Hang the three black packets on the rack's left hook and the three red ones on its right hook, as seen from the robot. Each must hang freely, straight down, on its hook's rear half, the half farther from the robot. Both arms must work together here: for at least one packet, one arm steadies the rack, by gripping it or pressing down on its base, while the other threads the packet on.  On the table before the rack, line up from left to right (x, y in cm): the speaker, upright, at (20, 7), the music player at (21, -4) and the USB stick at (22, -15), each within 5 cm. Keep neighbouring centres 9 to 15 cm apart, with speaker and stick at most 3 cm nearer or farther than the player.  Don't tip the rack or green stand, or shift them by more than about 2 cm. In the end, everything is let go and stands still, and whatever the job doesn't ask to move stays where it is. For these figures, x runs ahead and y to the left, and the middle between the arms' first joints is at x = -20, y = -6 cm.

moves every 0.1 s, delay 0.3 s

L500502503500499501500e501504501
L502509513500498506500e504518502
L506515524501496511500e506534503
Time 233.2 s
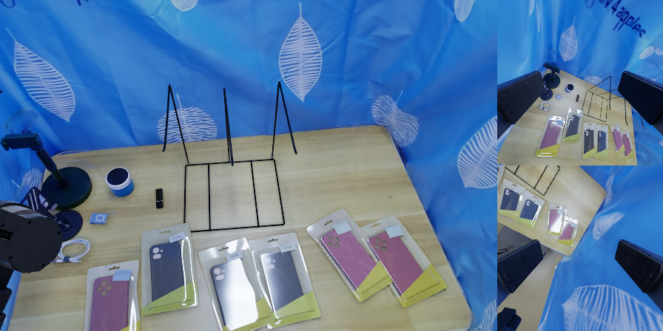C554 R597589329499596529577483562086e567572290 L401589344499563578585460534086e432598296

L513523534501496515500e507548502
L524531540502498518500e508559498
L538540543503502519500e509566492
L555550541503507518500e509569485
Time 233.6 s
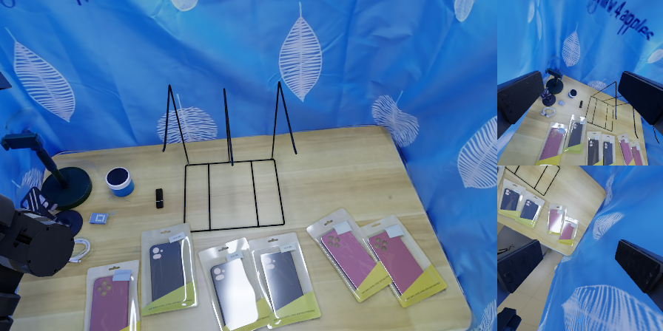C554 R597589329499596529577483562086e567572290 L401592351488561579587468538086e434607297

L570559535502511515500e507567478
L580567525501514512500e506562473
L582570513500515508500e505554470
L576566503499515505500e504544470
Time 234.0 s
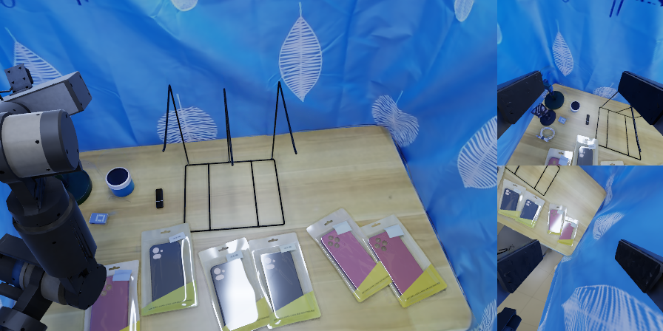C554 R597589329499596529577483562086e567572290 L419608369477551583594489534086e437633293

L561554496498513503500e504532475
L538535494498508502500e503518484
L516515496499503501500e502507493
L505505498
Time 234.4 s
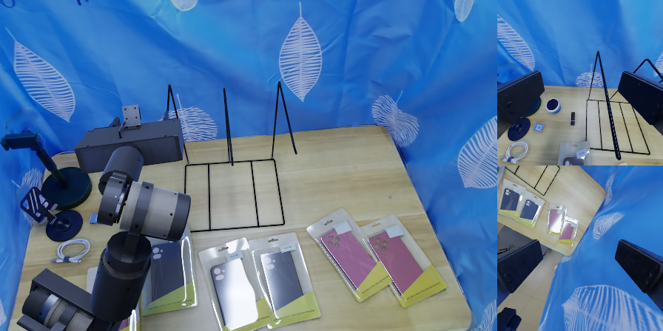C554 R597589329499596529577483562086e567572290 L450634374489548587599499514086e438654283

L503503499
L503503499
L502503499
L502502499
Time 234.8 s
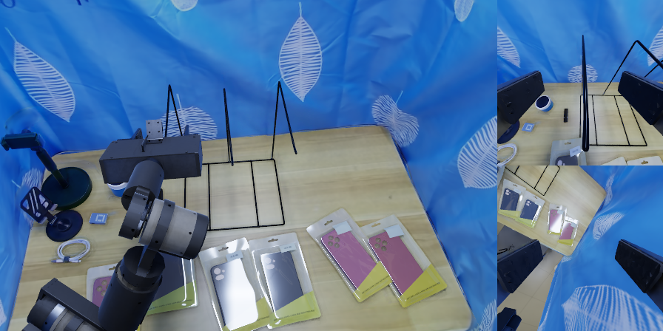C554 R597589329499596529577483562086e567572290 L456639374492549587600500510086e439658280

L501501500
hold
hold
hold
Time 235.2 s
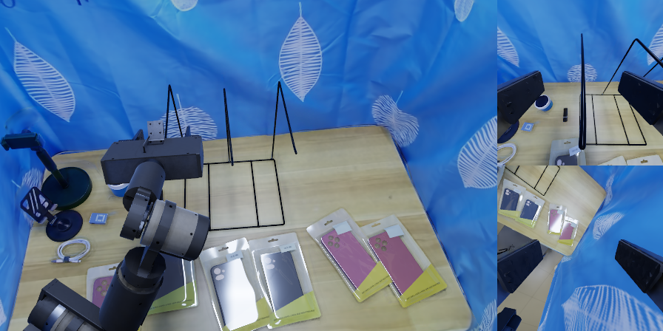C554 R597589329499596529577483562086e567573291 L457640373492549587600500509086e439658279

R499503502e500503502
R496511508500502500500e499512507
R493523516499505501500e497523512
R489534522499506502500e496534516
R485543525499506501500e495545518
R481552525498506501500e494554517
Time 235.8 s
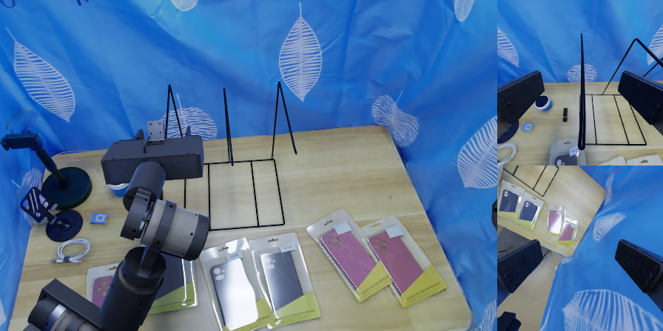C554 R596593332499596528579483560086e567577293 L457640373492549587600500509086e439658279

R477560522498505502500e494561513
R473565517498505502500e493566507
R469568511498503502500e493568501
R467568503497501503500e494566494
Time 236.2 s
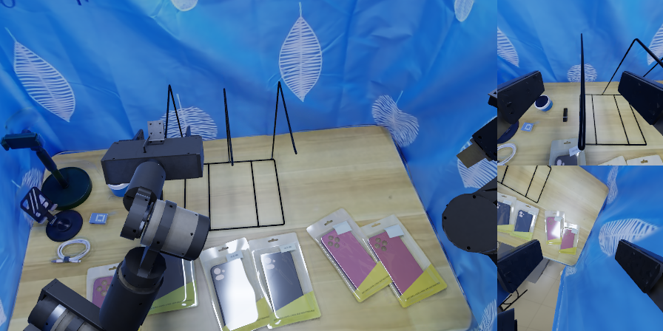C554 R589612342499596527585486551086e565596299 L457640373492549587600500509086e439658279

R466566496497501503500e494562488
R466560490497500503500e495556484
R469552485496498504500e496548482
R473543484496498504500e496538482
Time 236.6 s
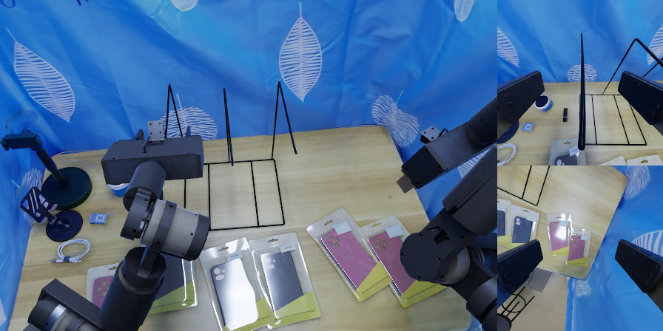C554 R576640345497597524588491547086e562623299 L457640373492549587600500509086e439658279

R479531486497499503500e497528485
R488518491e498516490
R496507496e499507496
R499501499
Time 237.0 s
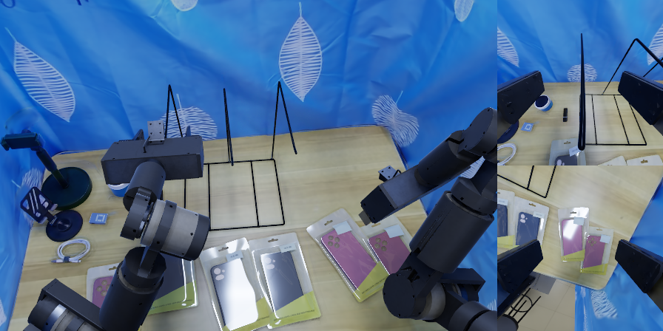C554 R564660340492598519588498548086e560642292 L457640373492549587600500509086e439658279

hold
hold
hold
R501507503e503506499
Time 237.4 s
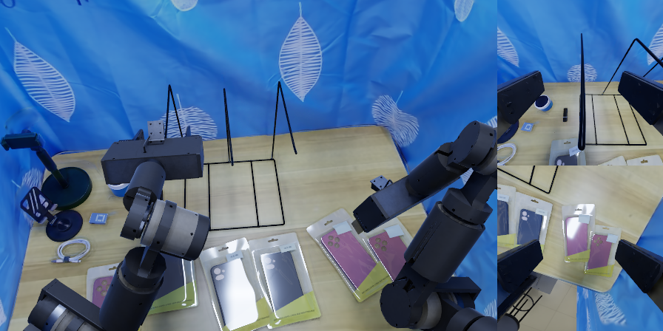C554 R562663338491598519587499549086e561646290 L457640373492549587600500509086e439658279

R502525511501500498500e512519495
R502547517502500497500e521535488
R497564515e527543481
R491569507499500501500e529542477
R489562498498500503500e526535478
R492541494498499503500e517522484
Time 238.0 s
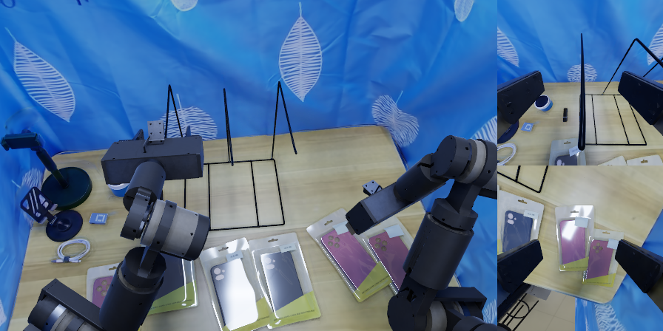C554 R561677343493598521588496548086e566655287 L457640373492549587600500509086e439658279

R497517496e507508493
R499503500
hold
hold
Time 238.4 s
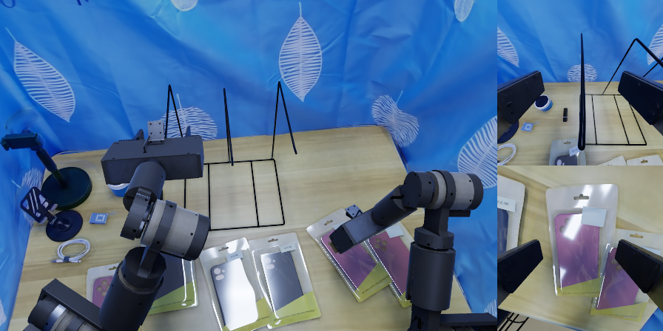C554 R558698342490598518587500549086e575667279 L457640373492549587600500509086e439658279

hold
R499506502
R497511503
R496513504500499500500
R496513504
R496513504e508502500
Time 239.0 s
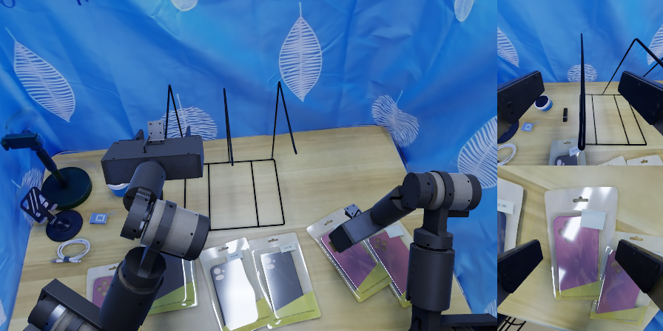C554 R557699344490598519587500549086e575668279 L457640373492549587600500509086e439658279

R497510503500499500500e510502501
R500511502
R500513501
R500514499
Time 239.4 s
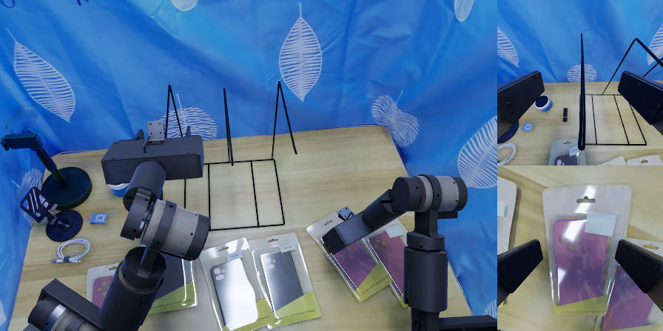C554 R555705345489598518587500550086e576669278 L457640373492549587600500509086e439658279

R500511499
R500507500
R500505500e507501501
R500503500500500500493e507500502
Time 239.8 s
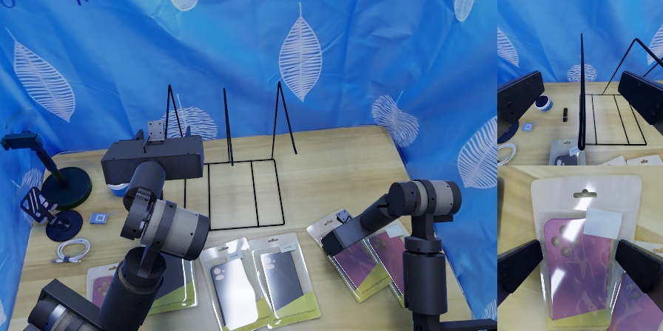C554 R555710346489598519587500550086e578671276 L457640373492549587600500509086e439658279

R501501500500500500493
R500500500499500500486
R500500499499500500486
R500500499500500500486
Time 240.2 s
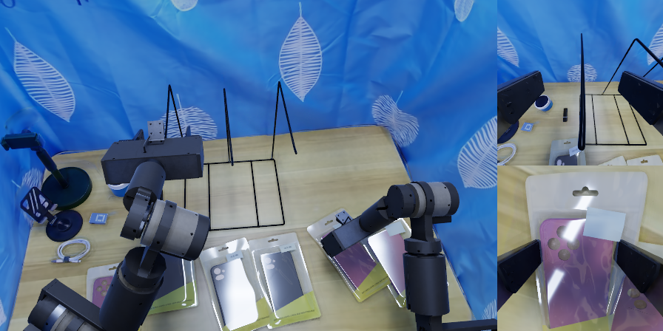C554 R555711346489597520587499550081e579671276 L457640373492549587600500509086e439658279

R500501500500500500493
R500500500500500500493
R500494500500500500493
R500488500
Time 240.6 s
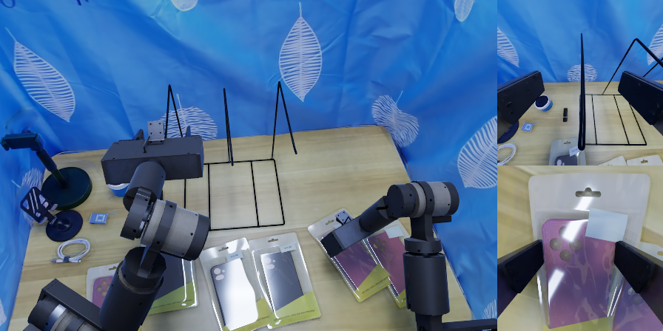C554 R555711346489598519587500550076e579671276 L457640373492549587600500509086e439658279

R500485500
R500485500
R500486500
R500486501
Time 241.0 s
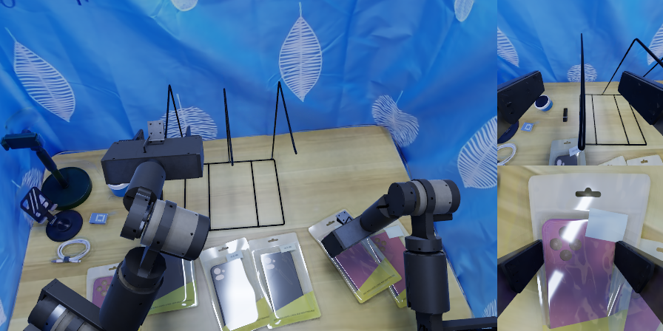C554 R555709345490598518587500550076e579670277 L457640373492549587600500509086e439658279

R500485501
R500488501
R500494500
Re505499502
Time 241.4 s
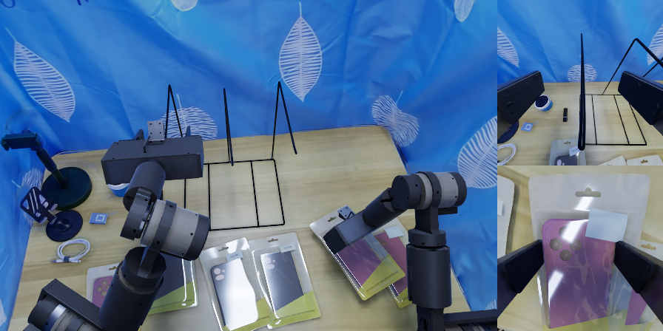C554 R555703345490598518586500551076e579668280 L457640373492549587600500509086e439658279

Re505499502
hold
hold
hold
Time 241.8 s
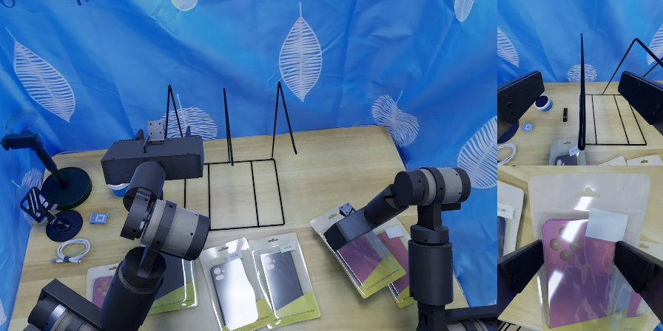C554 R555701345489598518587500550076e579667281 L457640373492549587600500509086e439658279

R499499501e500499501
R496497502501500499490e499498502
R492493503502501499490e499497503
R488488504503502499490e499495504
R485485505505502499490e498494505
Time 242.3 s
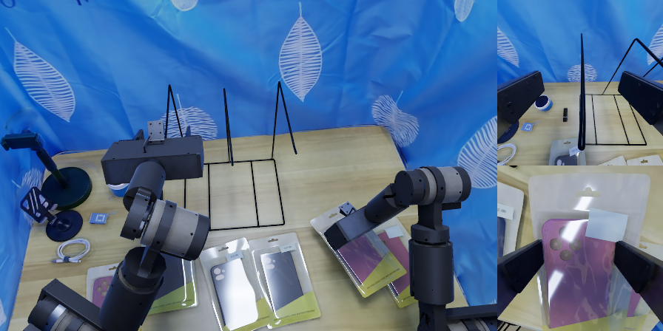C554 R555700346490598519587500550076e580667281 L457640373492549587600500509086e439658279

R481482505506502499490e497493506
R478479505507503499490e497490507
R476477505508503499490e497489508
R474475504509504498490e496487509
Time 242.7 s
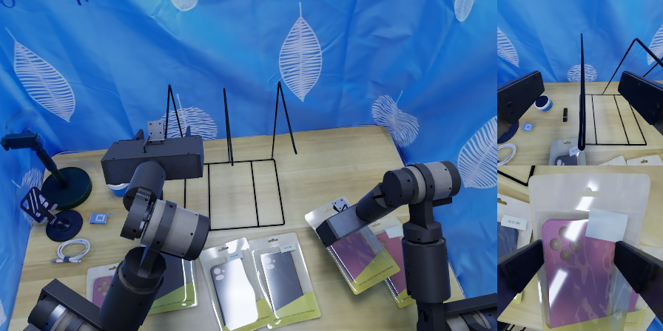C554 R550696347492597523588496547076e579665283 L457640373492549587600500509086e439658279

R473474502510504499490e496486510
R473473501511504499490e497485510
R473473499512504499490e497484510
R473473498513504500490e497483510
